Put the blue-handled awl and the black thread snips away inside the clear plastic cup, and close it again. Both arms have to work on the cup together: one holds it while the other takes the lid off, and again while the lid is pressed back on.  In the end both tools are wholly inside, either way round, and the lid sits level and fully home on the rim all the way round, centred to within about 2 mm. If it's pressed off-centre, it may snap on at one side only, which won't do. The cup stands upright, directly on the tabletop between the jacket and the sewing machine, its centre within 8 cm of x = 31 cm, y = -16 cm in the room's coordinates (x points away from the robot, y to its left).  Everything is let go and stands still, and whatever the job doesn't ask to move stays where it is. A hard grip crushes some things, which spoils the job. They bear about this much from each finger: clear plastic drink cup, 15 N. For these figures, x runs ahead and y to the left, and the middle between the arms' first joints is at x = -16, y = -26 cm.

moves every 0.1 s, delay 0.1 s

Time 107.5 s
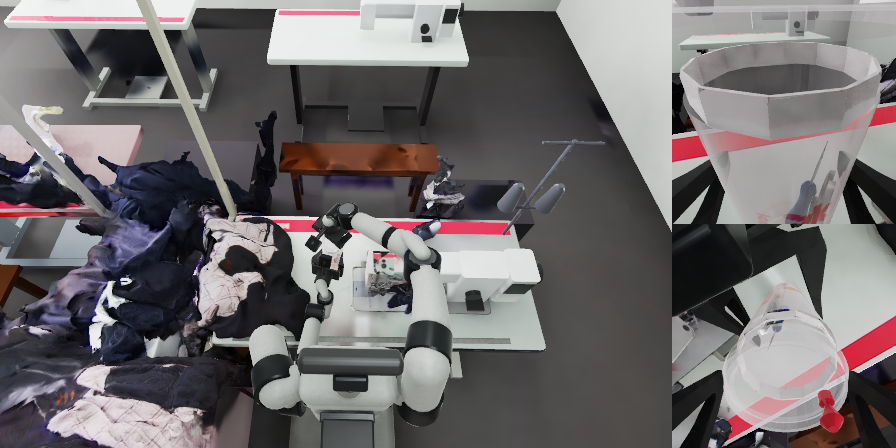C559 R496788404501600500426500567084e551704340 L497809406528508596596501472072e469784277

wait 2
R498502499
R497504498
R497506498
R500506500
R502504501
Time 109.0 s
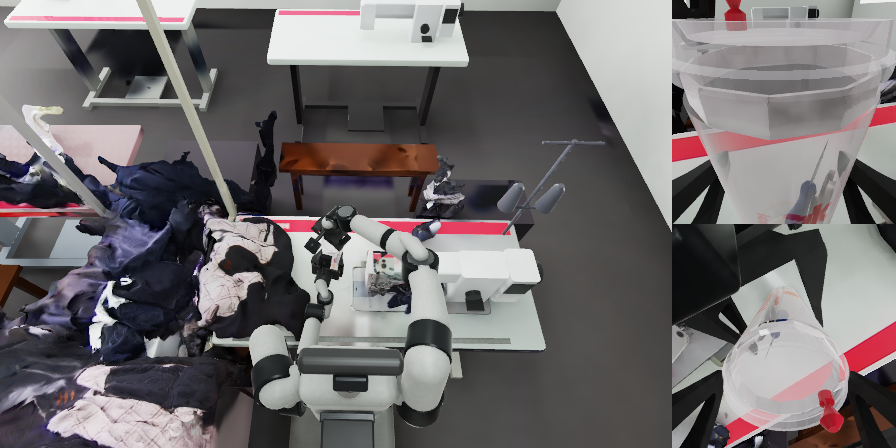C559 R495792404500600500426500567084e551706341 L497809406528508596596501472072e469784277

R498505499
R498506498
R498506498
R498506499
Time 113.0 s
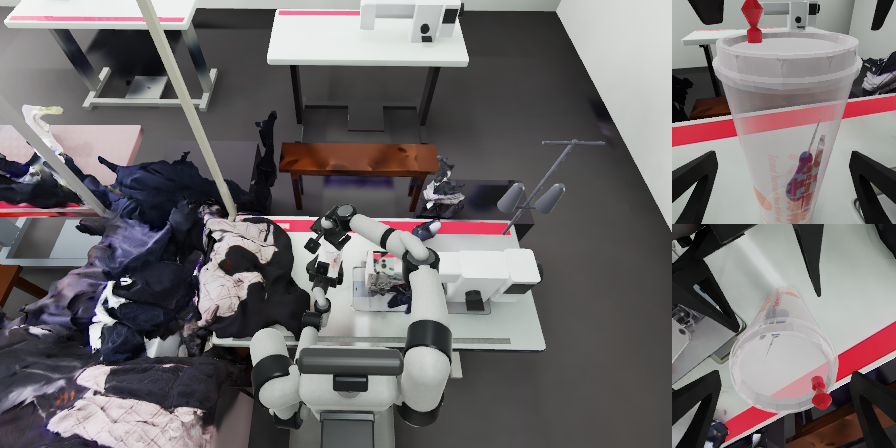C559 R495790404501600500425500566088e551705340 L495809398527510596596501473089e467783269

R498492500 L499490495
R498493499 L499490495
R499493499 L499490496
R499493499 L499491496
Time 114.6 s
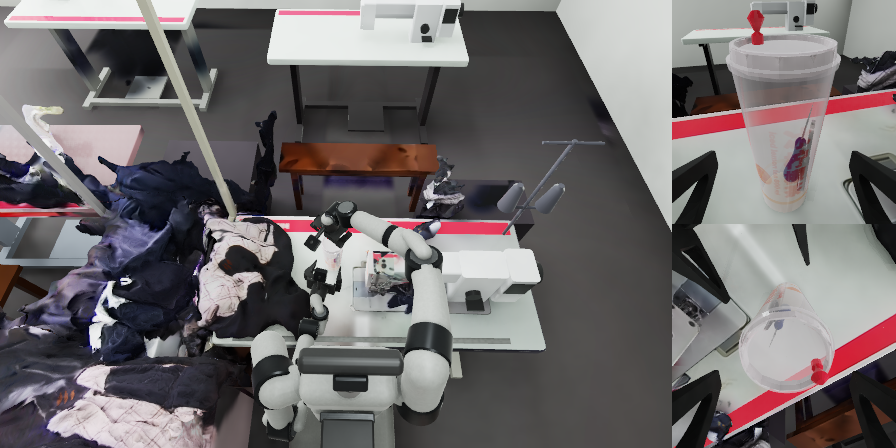C559 R496785404502600500424501566088e552702340 L493807392528511595596501472089e463783263

R497496500 L499490502
R498497501 L499491501
L500493501
L500497500
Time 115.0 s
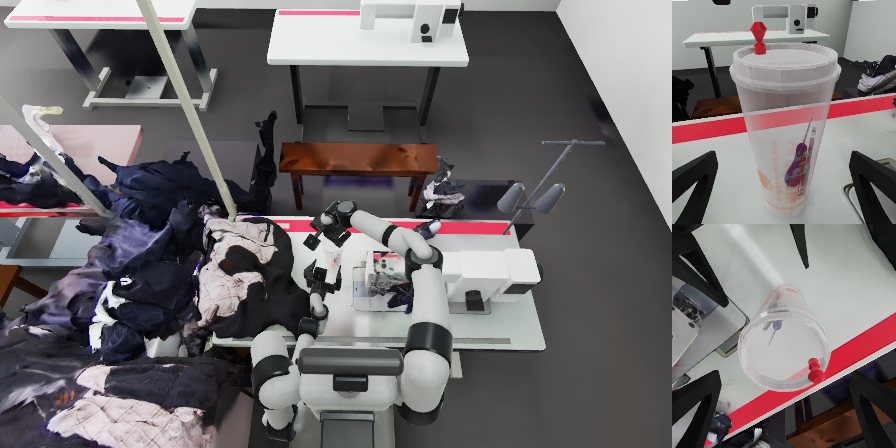C559 R495784404501600500425501566088e552701340 L493806392528509596596501472089e463783263

L500498500
hold
hold
hold
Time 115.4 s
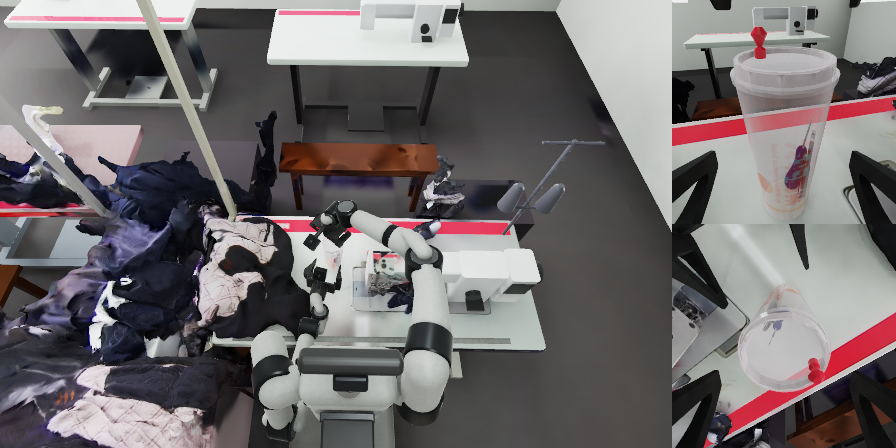C559 R495784404501600500425501566088e552701340 L493805392528509596596501472089e463783263

hold
hold
hold
hold
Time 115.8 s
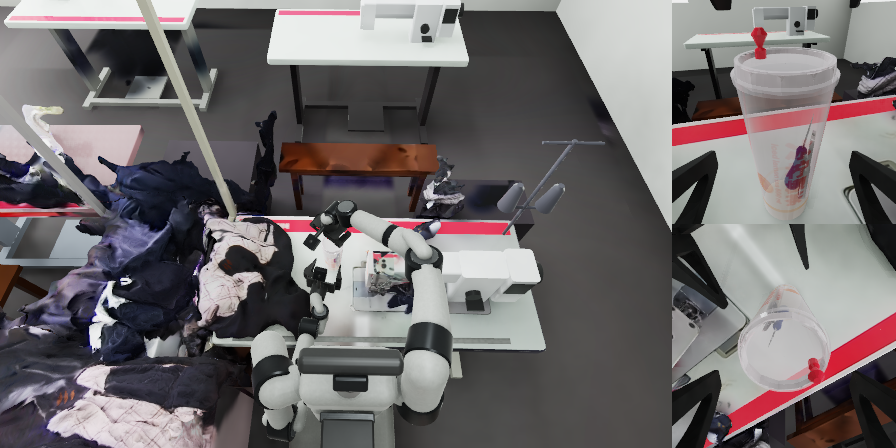C559 R495784404501600500425501566088e552701340 L493805392528509596596501472089e463783263

hold
hold
hold
hold
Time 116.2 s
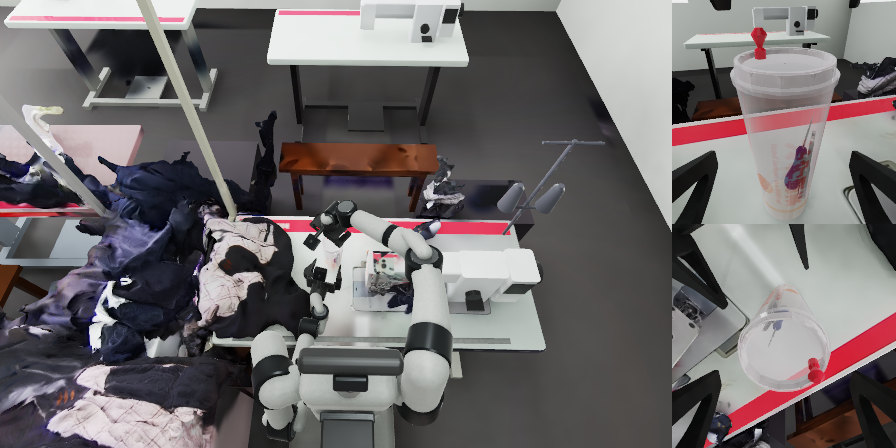C559 R495784404501600500425501566088e552701340 L493805392528509596596501472089e463783263

hold
hold
hold
hold
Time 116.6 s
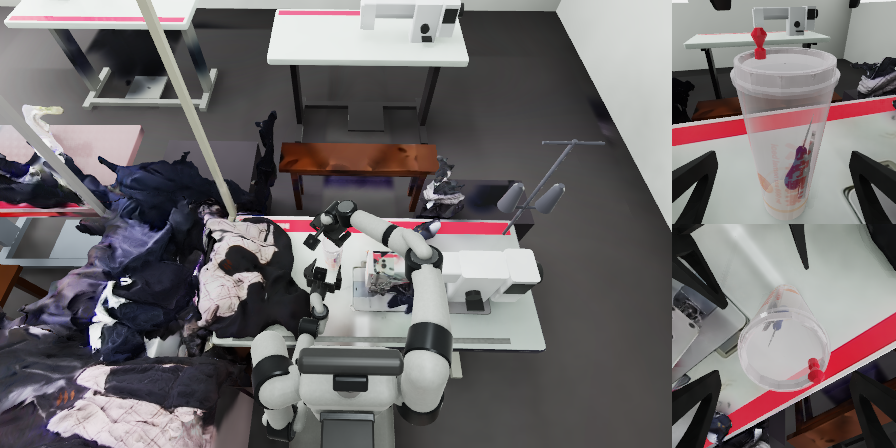C559 R495784404501600500425501566088e552701340 L493805392528509596596501472089e463783263

done
